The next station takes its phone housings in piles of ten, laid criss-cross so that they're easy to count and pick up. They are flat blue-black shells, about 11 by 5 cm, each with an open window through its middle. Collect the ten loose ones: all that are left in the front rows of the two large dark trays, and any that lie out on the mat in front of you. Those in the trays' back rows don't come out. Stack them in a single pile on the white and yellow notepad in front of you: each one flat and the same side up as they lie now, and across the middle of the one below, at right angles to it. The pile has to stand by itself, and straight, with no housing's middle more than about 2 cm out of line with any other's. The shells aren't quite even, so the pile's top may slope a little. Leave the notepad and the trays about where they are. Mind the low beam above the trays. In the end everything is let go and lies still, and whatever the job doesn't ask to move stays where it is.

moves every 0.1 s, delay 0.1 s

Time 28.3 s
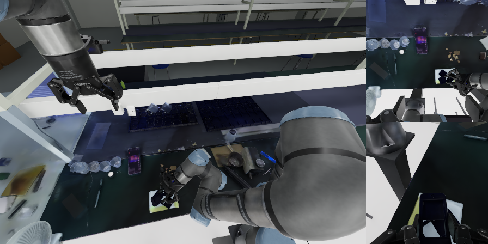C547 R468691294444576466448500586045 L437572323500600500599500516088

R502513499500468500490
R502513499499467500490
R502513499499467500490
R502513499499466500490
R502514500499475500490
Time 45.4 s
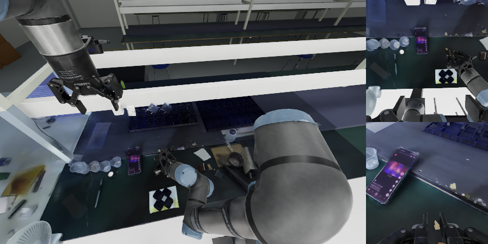C547 R463687349455571554578501563020 L437572323500600500599500516088

R526500614503519502500
R545501638503523502500
R538502605502517501500
R560502629503521501500
R549503598502516501500
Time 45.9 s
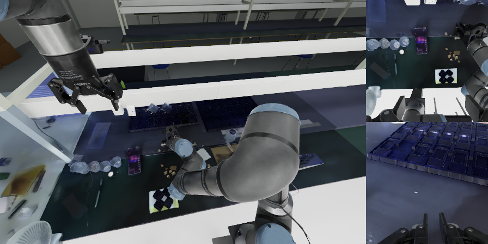C547 R471686384466569564588501547020 L437572323500600500599500516088

R570503617503519501500
R557503588502514500500
R575504601503517500500
R585505602503518500500
R571505581503514500500
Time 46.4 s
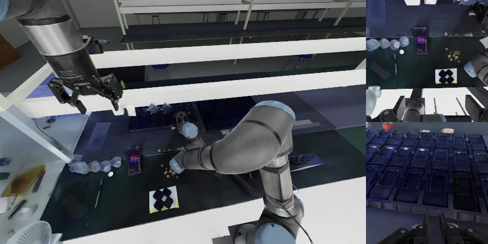C547 R491686418478566572596501528020 L437572323500600500599500516088

R571505574503513500500
R557505555502510500500
R540505538501507500500
R526504523500504500500
R514504512
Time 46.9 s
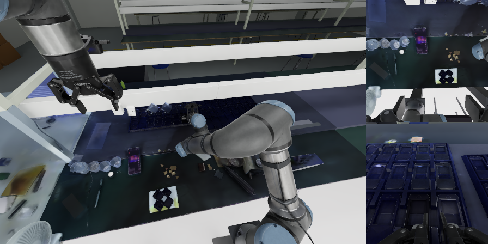C547 R509687437487564576599500517020 L437572323500600500599500516088

R507503506
R504503503
R502503501
R501503500
R501503500
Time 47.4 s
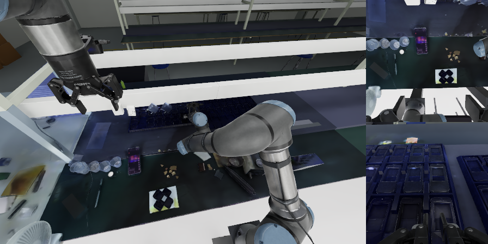C547 R510687439487564575599500516020 L437572323500600500599500516088

hold
hold
hold
hold
hold
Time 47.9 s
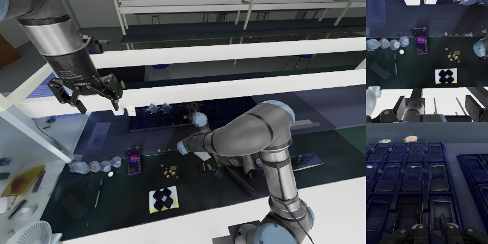C547 R510688439487565575599500516020 L437572323500600500599500516088

R499503503
R498507506
R498511509500501500500
R498514511
R498515510
R499516509
R499514506
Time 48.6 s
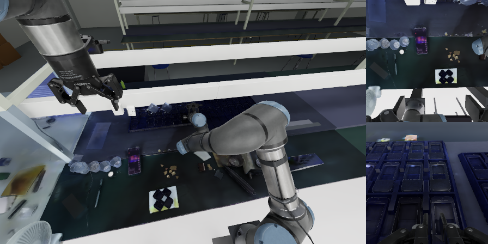C547 R510691441488565575599500516020 L437572323500600500599500516088

R500513504
R500510502
R500507502
R500504501500500500479
R500503501500500500479
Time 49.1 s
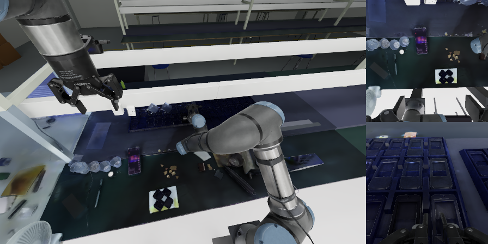C547 R509695442488565575599500516020 L437572323500600500599500516088

R500501501500500500479
hold
R500500500500500500490
R500499500500500500494
R500497500500500500494
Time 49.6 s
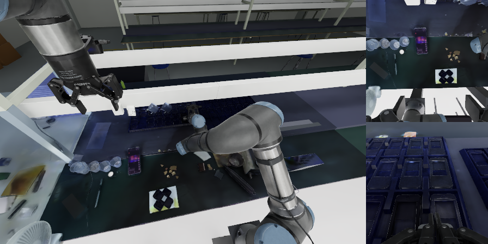C547 R509695442488565575599500516005 L437572323500600500599500516088

R500495500500500500494
R500490500
R500484500
R501480497
R501479494
R502479491
R502479489
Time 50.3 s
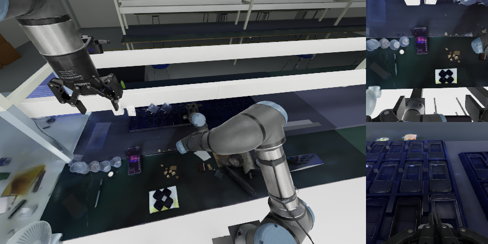C547 R510691442488565575599500516005 L437572323500600500599500516088

R501483490
R500488493
R500492495
R500495497
R500497498
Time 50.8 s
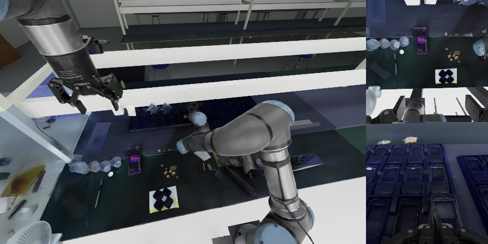C547 R510688440488565575599500516005 L437572323500600500599500516088

R500498499
R499498499
hold
hold
R494500495500498499494
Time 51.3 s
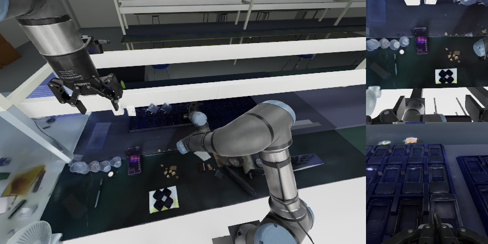C547 R510687439488565575599500516005 L437572323500600500599500516088

R480503481498491498494
R459505458496480497494
R434508429494467495494
R414509396493454494494
R428507410494461495494
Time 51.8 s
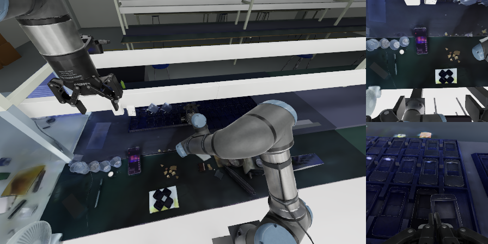C547 R499688427476568569594498534005 L437572323500600500599500516088

R421506384494453495494
R443504411496465497494
R436503380496454497494
R453502406497465498494
R447500370497453498494
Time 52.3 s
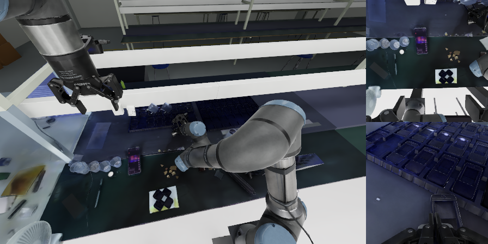C547 R478690395453573549570497571005 L437572323500600500599500516088

R462500398498464499494
R461497364498452500494
R473497394498463501494
R476494362498453503494
R484494394498464503494
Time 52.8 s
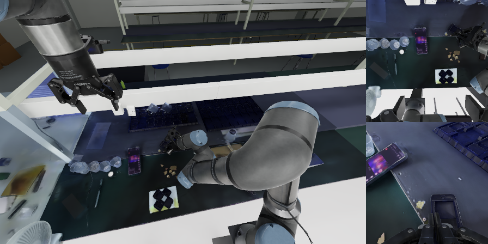C547 R467689360437574523534499594005 L437572323500600500599500516088

R490491367499456505494
R499487350499450507494
R502489377499459506494
R511486370499457508494
R519484378498460509494
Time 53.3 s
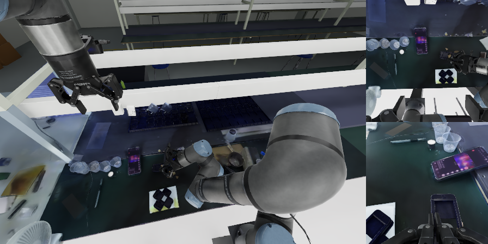C547 R465687324430571494493501600005 L437572323500600500599500516088

R523484388498463510494
R521486410498470508494
R516490439499480506494
R510494464500488504494
R505497482500494502494
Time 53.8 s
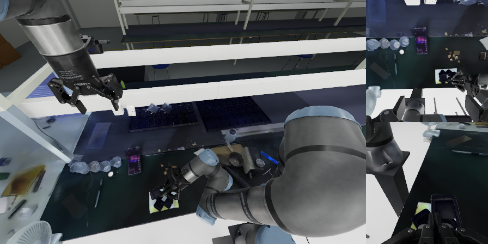C547 R471683293431565468458501591005 L437572323500600500599500516088

R502498492500497501494
R501499496
hold
hold
hold
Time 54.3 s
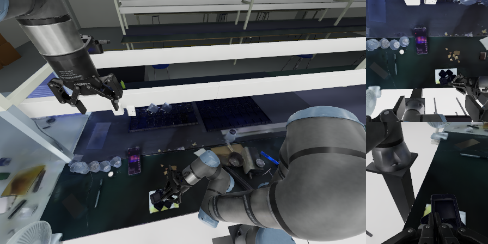C547 R472682290431564466456500590005 L437572323500600500599500516088

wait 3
R501506501500492500494
R502511502500484500494
R503515503500476500494
R504518503500471500494
R505519504500468501494
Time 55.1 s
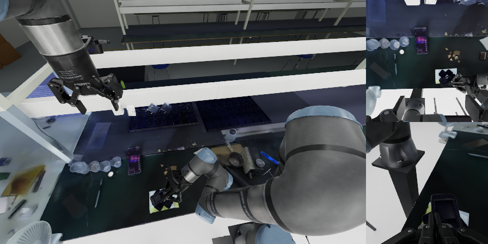C547 R472685291437565457443500582005 L437572323500600500599500516088

R505520504499467501494
R505520504499467501494
R505520504499466501494
R504519504499475500494
R503517503499483500494
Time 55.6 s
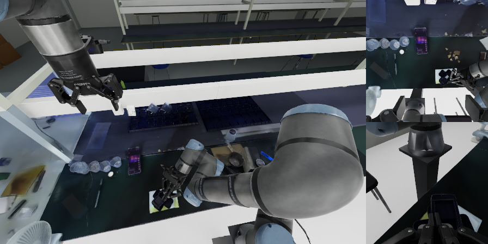C547 R474691292456565438419500558005 L437572323500600500599500516088

R502515502500490500494
R501513501500495500494
R500510501500498500515
R500508501500499500515
R500505501500500500515
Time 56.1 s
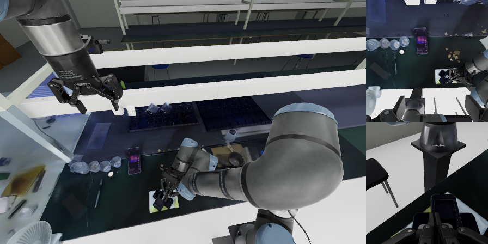C547 R474695292461564434414500551005 L437572323500600500599500516088

R500504501500500500515
R500501501500500500509
R500498501
R500493500
R500488500
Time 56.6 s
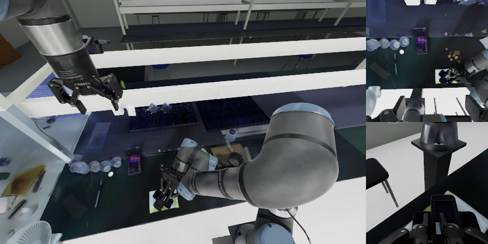C547 R474696292461564434414501551020 L437572323500600500599500516088

R498485500500508501537
R497484499500517501537
R496484498500524501537
R496484497500529500537
R495484497500532500526
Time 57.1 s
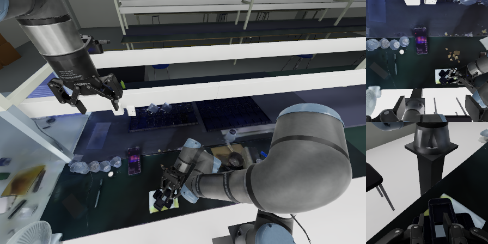C547 R473692292452564440422500563047 L437572323500600500599500516088

R495484497500533500510
R495484497500534500500
R495484497500534501500
R496487498500526501500
R497490499500518501500
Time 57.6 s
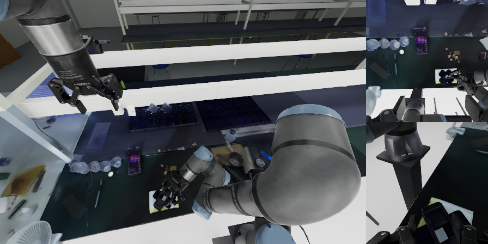C547 R472688291435565460448500585057 L437572323500600500599500516088

R499493500500511501500
R499496500500506501500
R500498500
hold
hold
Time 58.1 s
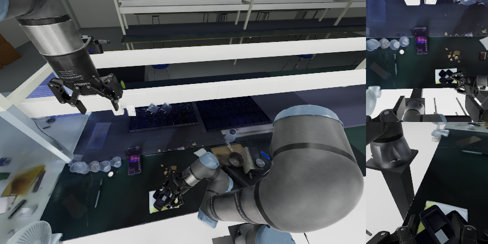C547 R472686291431564466456500590057 L437572323500600500599500516088

R497501507500502499500
R491505526501508497500
R482511555501517495500
R475516592502530492500
R471520630502542490500
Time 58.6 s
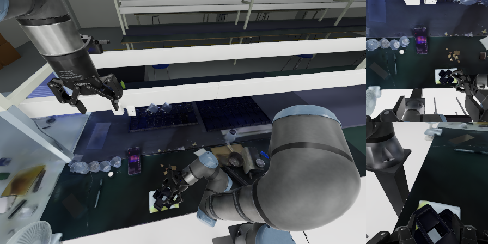C547 R469687298430566473465500594057 L437572323500600500599500516088

R478516611502536492500
R483516637502545492500
R490512603502534494500
R497512633502544495500
R500509603501534496500
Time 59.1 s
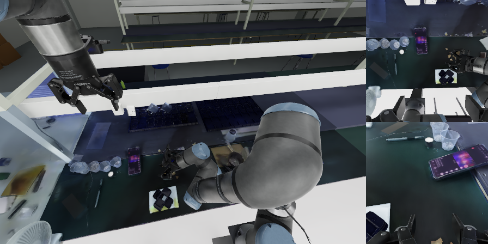C547 R462692335431572505506499600057 L437572323500600500599500516088

R510508637502545497500
R511505606502535498500
R525503637503546500500
R522502605502536500500
R538499632504546502500
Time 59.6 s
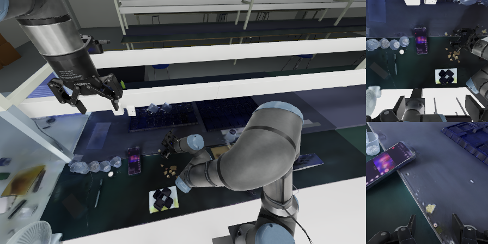C547 R465693372441573535547497588057 L437572323500600500599500516088

R532499601503536502500
R549496622505545504500
R564493633506551506500
R555494608505541505500
R566491610506544506500
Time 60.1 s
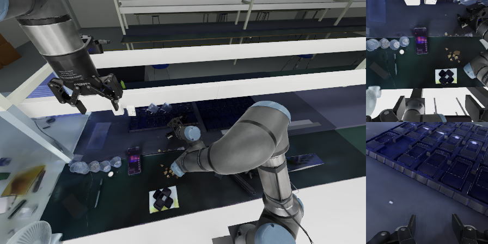C547 R478692408461568562582496557057 L437572323500600500599500516088

R568490600507541506500
R568490590507538506500
R557491571506531505500
R540495547505521504500
R525498528503512502500
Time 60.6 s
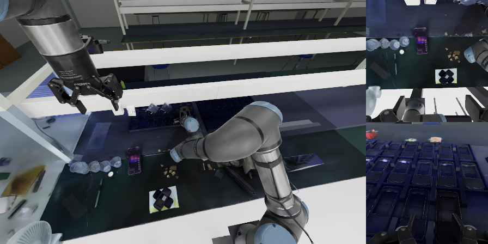C547 R495688434483561577598500522057 L437572323500600500599500516088

R514500514501506501500
R507501507
R504501504
R502502503
R502502502
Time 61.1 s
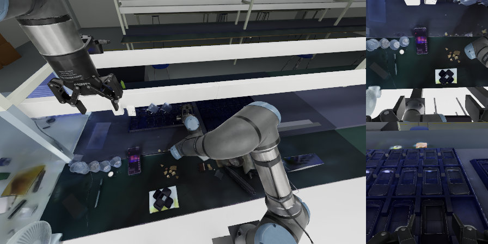C547 R499688438487560579599501516057 L437572323500600500599500516088

R501502501
hold
hold
hold
hold
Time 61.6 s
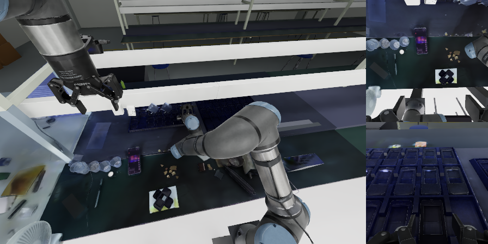C547 R499688438487561578599500516057 L437572323500600500599500516088

hold
R499504503
R499508506
R498512509
R498514512
R499515511
R499516509
R500514506
